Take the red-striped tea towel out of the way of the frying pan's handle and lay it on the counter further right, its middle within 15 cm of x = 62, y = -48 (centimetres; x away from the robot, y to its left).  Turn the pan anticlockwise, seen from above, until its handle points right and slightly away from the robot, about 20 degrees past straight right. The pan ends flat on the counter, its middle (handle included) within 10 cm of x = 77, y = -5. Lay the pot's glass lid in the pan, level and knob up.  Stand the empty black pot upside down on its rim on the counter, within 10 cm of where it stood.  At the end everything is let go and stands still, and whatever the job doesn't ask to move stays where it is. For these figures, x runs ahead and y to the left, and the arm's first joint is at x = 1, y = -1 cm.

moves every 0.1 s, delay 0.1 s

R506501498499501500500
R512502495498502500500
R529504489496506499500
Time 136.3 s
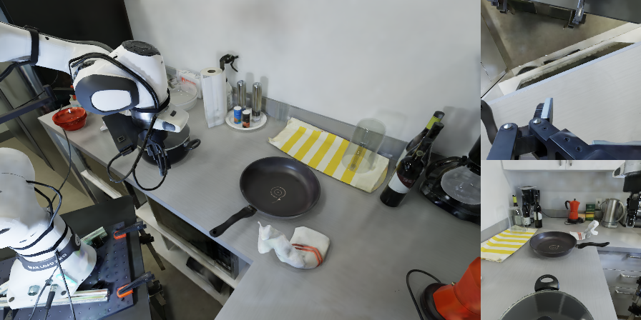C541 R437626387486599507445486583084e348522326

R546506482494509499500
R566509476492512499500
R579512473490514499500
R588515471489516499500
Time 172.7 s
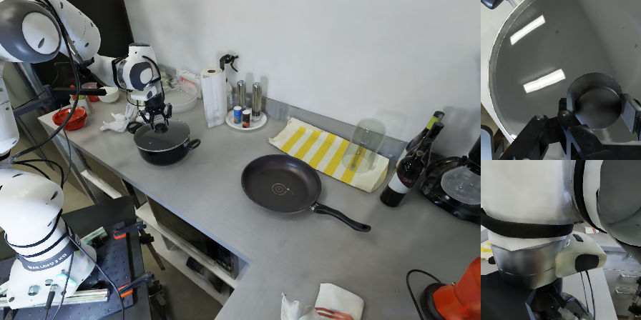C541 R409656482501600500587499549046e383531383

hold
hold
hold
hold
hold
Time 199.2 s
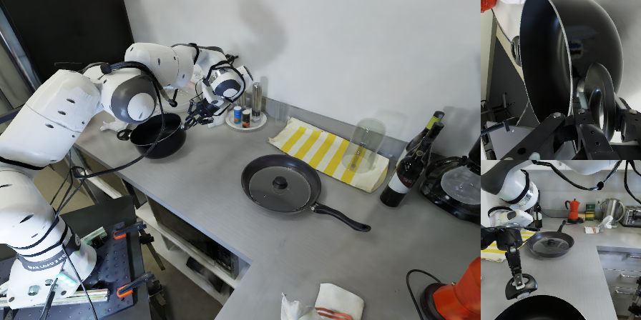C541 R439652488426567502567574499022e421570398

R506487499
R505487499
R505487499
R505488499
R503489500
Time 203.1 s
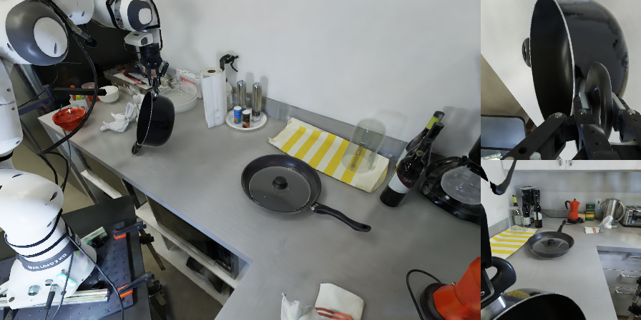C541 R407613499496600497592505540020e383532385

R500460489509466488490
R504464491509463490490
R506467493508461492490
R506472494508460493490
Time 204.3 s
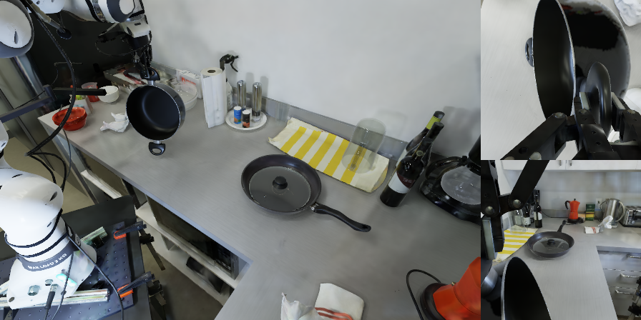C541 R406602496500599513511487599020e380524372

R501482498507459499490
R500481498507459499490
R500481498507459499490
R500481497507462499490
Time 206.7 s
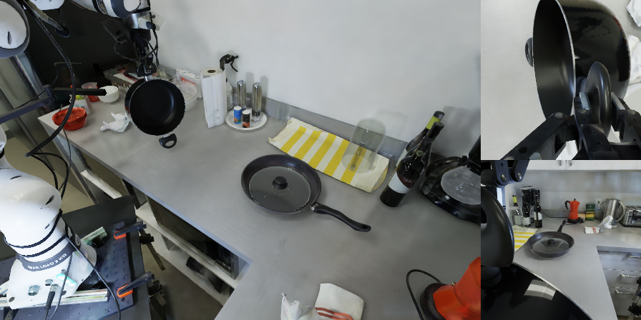C541 R406596494487598516439479577020e381523369

R501500502
R501500502
R501500503502500501490
R500500503504500503490
R500500503508500506490
R501501502512500509490
R501500499516500512490
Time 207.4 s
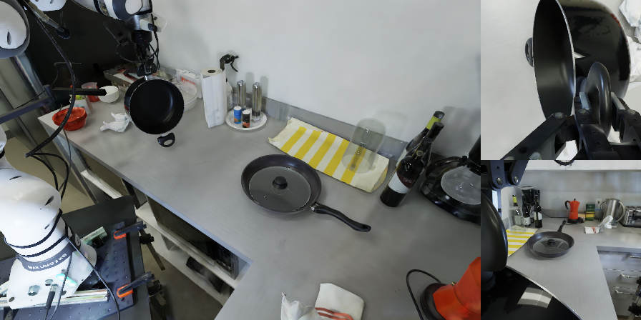C541 R405597496482596521441473576020e381523368

R501499495519500514490
R501499492520500515490
R501500489521501515490
R502505486521501515490
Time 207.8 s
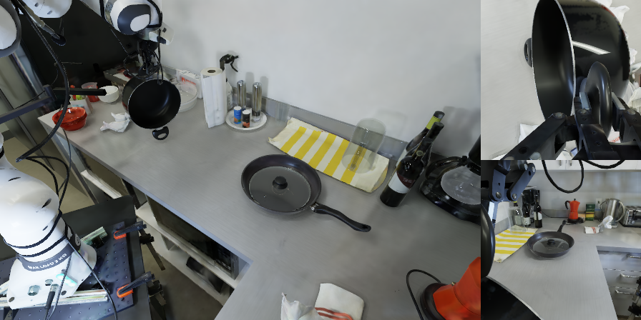C541 R406598498468587537446450568019e381522364

R504510483522501515490
R506516480522501515490
R509520478522501515490
R511522476520501515490
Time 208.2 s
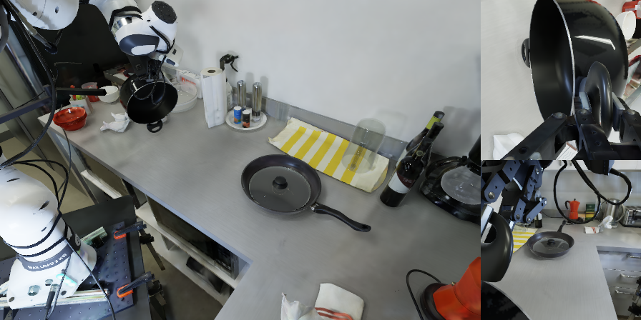C541 R408602495454570555457428555019e381521360

R512521475519501515490
R512519473517500514490
R512516472515499513490
R514515471512498511490
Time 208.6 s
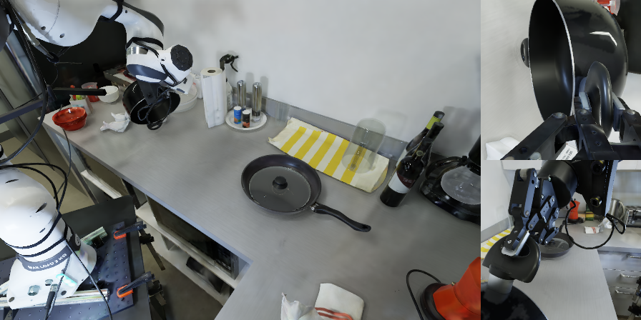C541 R413610489449555567466416543019e383521359

R516514470510498509490
R516514470508498509490
R515514471508498509490
R513515473507498509490
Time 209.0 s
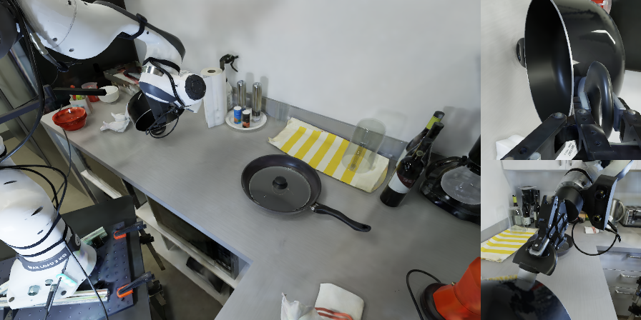C541 R421618478446545572472411535020e387522360

R513519473507498508490
R512523474506498507490
R512527474505498507490
R512530474504498507490
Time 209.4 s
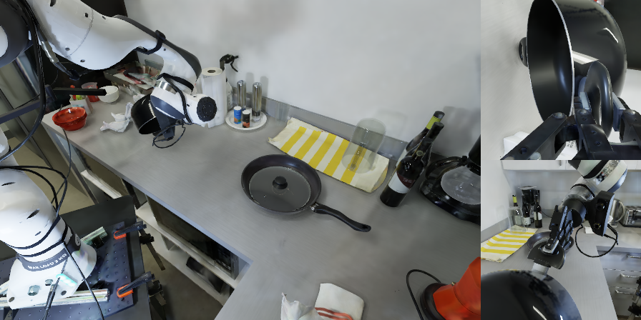C541 R427624471445538574475408529019e392523361

R511532475504497507490
R511536475502497505490
R511538476501497505490
R511540478500498504490
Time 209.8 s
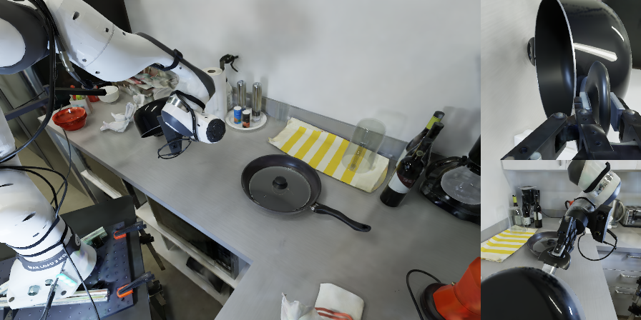C541 R432632464444533576478406525019e398526364

R510541479499497503490
R509543480497497502490
R507544481496497501490
R505544482494496500490
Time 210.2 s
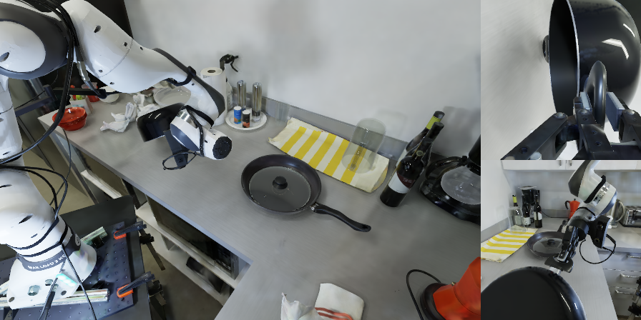C541 R437641458445533577479406525019e403529368

R503545482494496499490
R502548482492495499490
R502552481491495498490
R501555481490495497490
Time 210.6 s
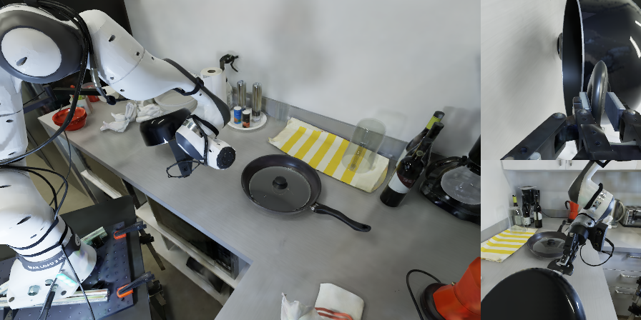C541 R441649455446534577478406526020e407533370

R501558481489495496490
R500559482488495495490
R500560482487495495478
R499559483487495495477e514519516
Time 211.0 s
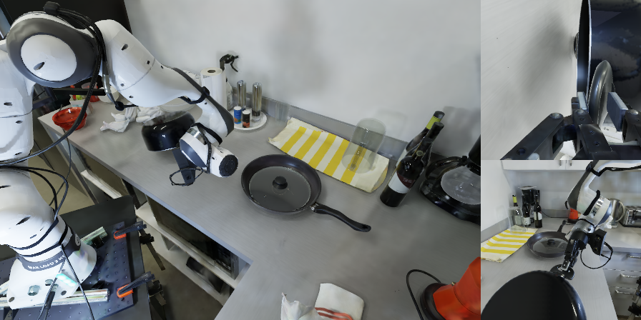C541 R443656452447537576476407529024e411536373

R498558484487495495475e513519516
R497555485487495495474
R496552486488495495473
R494543488490495496472
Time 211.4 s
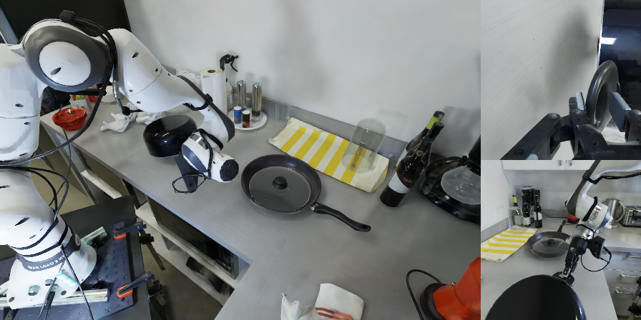C541 R445668449449545573472411535029e414539376

R493539489490495497471
R493536490491495497471
R493534490491495497470
R492532491491495497490
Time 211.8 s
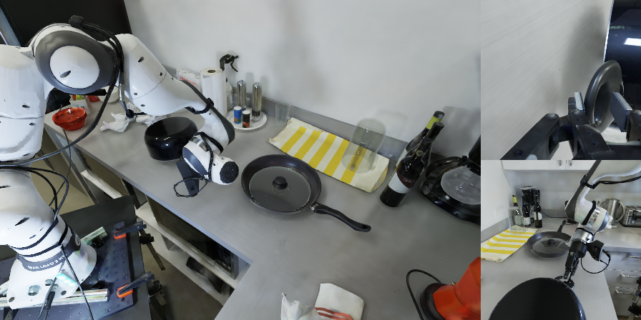C541 R446673448450549572470413538030e415541377

R492531491491495497490
R491531491491495498490
R491531491491495498490
R491531491491495498490
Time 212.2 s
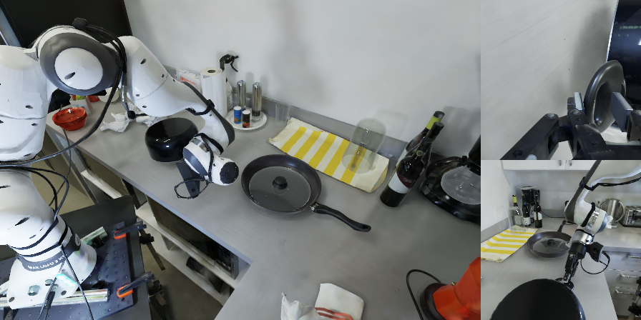C541 R447676448451551571469414540031e416543378

R491530491492495498490
R490527491492495498490
R490524492493495498490
R489521492493495499490
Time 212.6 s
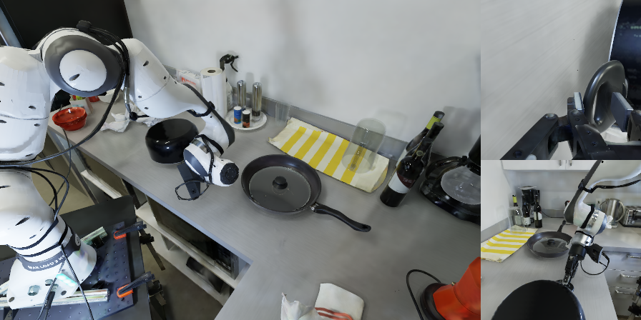C541 R447679448451552570468415541032e417544379

R489520492493495499490
R489520492493495499490
R489519492493495499490
R490517494494496500490
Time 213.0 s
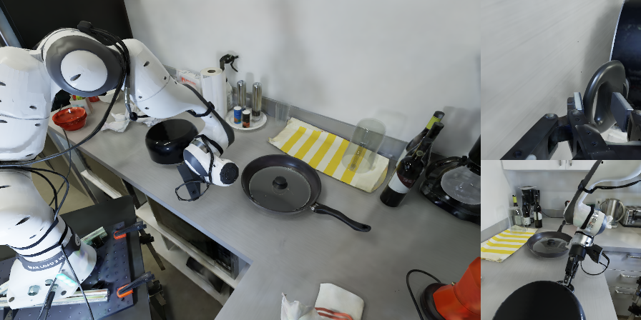C541 R447680447451554568466416542031e417544380

R493511496496497500490
R497504498498499501470
R501498499500501501472
R503495500500502501473
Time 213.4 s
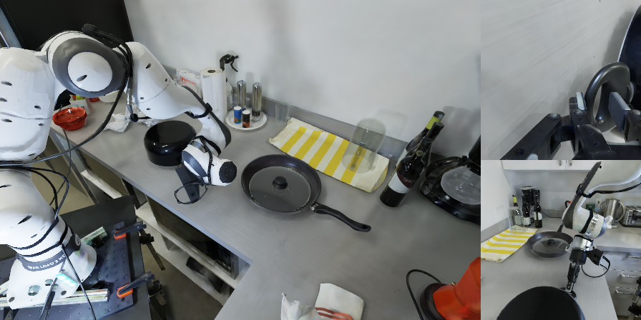C541 R444685446449558564463418545027e417546382

R503494500500502501473
R502494501501501501475
R500494501501501501477
R498494502501500501480
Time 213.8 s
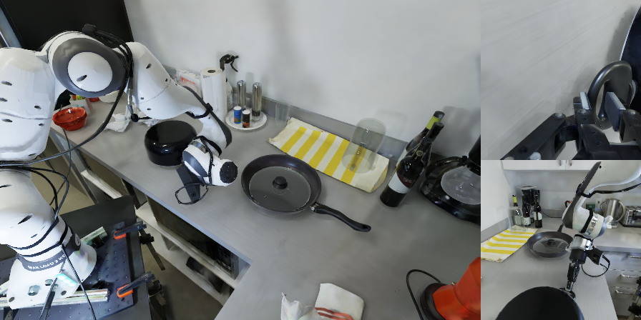C541 R445685445449558564464419546018e417546382

R498494502501500501484
R498494502501500501488
R498495501501500501495
R498499498
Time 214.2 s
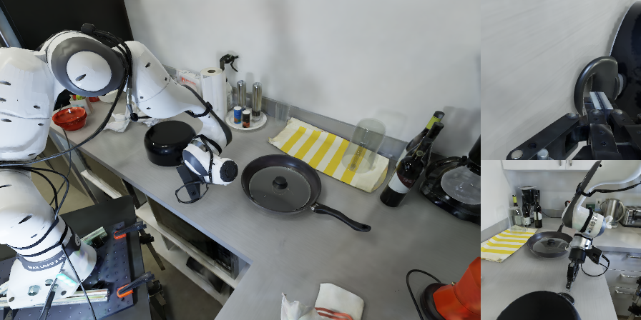C541 R445684446449558564464418545000e416545382

R498501497
R498503496
R498503496
R499502497
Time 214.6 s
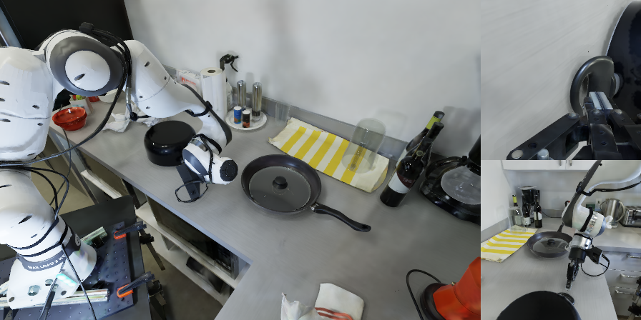C541 R445683446449557564465418545000e416545382

R500502498
hold
hold
hold
R502498498501500500514
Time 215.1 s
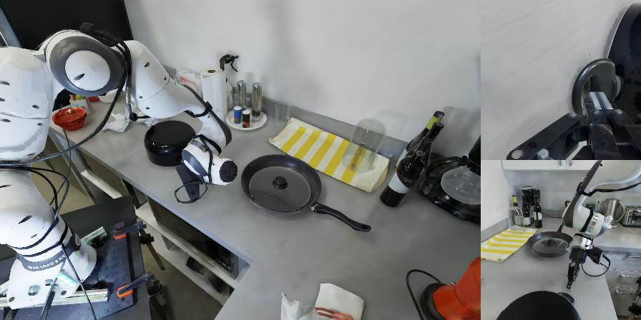C541 R444684446449557564465418545000e416545381

R504495496501500500506
R508488491501500500517
R511481486500500499508
R514470484498500497539
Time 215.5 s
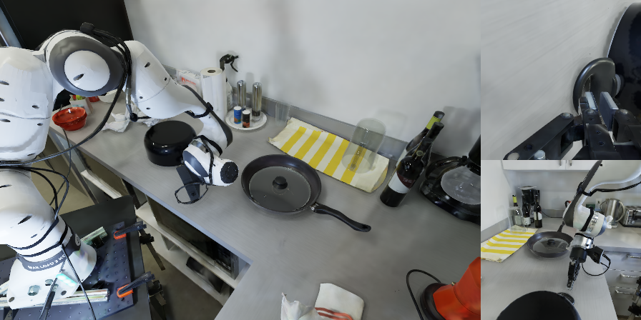C541 R445683445449557564466418545009e416545381

R514461483495500495529
R512451484491500492540
R510446485487501490540
R508446487485501487540
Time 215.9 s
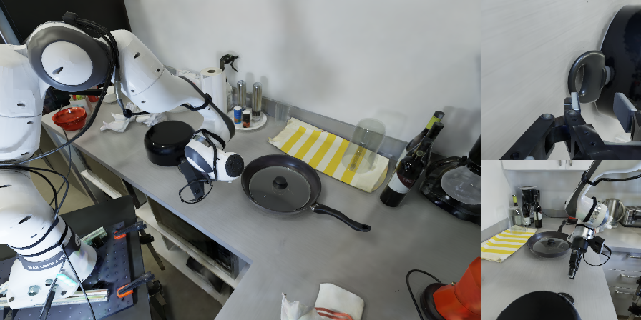C541 R451674439450562561462421548041e412539376

R505448489484502486539
R502459491487502488529
R501469492490502491520
R500483494494502494511
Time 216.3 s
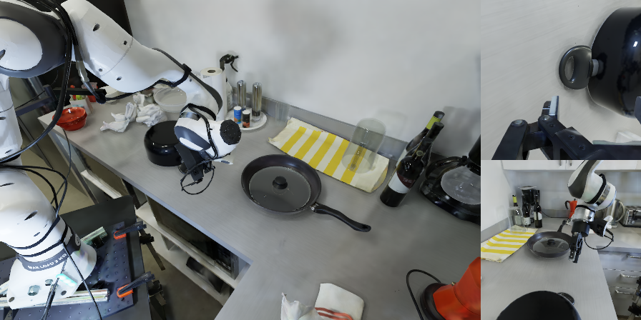C541 R453661436456573552454432557073e402529368

R501494496496502496500
R501501498497502496500
R502503499497502497500
R502502500497502497500
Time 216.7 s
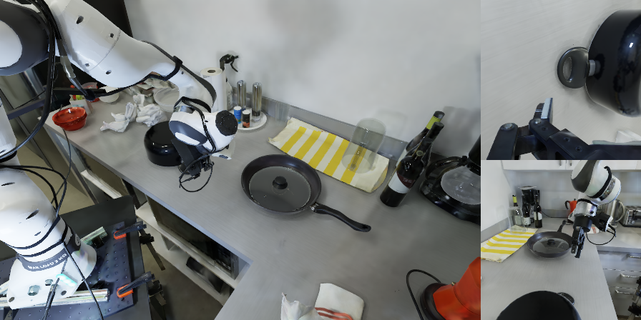C541 R453656434459576550453435560084e399526364

R502501501498501497500
R501500502498501497500
R500499501
hold
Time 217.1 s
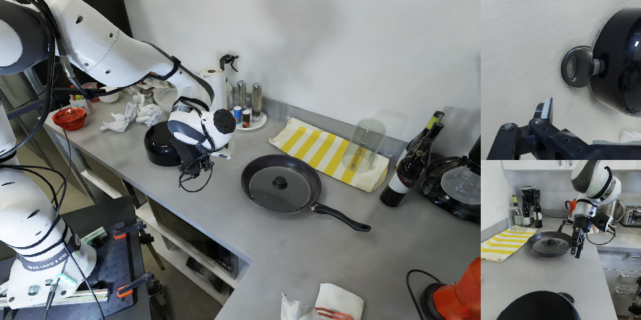C541 R454657434461578549452437561084e398526364

R500498499
hold
hold
hold
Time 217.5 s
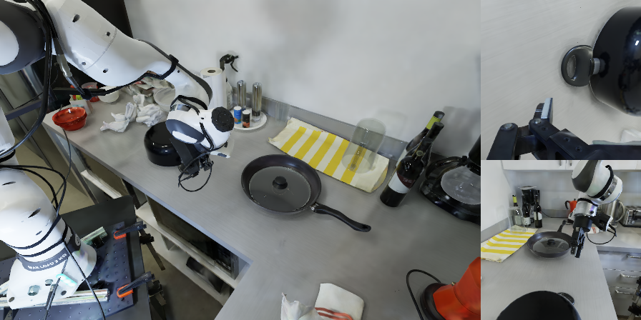C541 R454657434462579549452438562084e397526364

hold
hold
hold
hold
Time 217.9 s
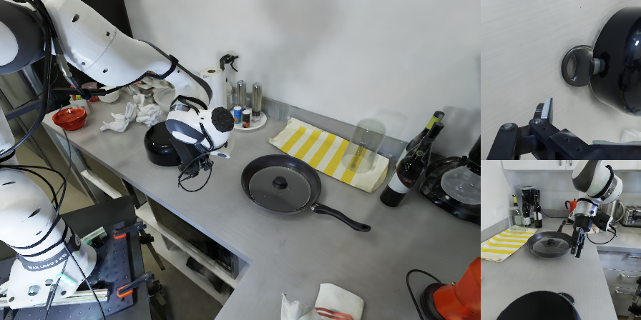C541 R453657434462579549452438562084e397526364

hold
hold
hold
hold
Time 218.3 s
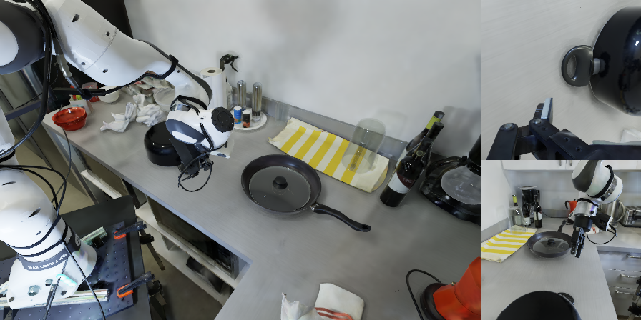C541 R453657434462579549452438562084e397526364

hold
hold
hold
hold
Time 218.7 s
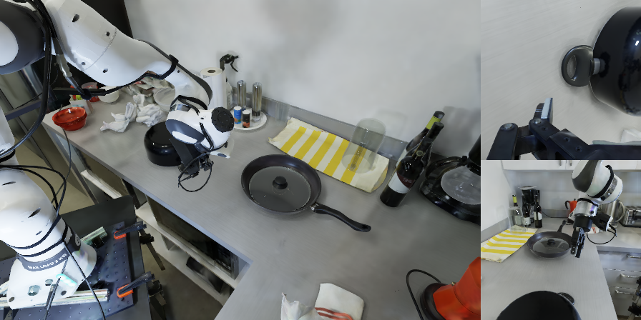C541 R453657434462579549452438562084e397526364

done
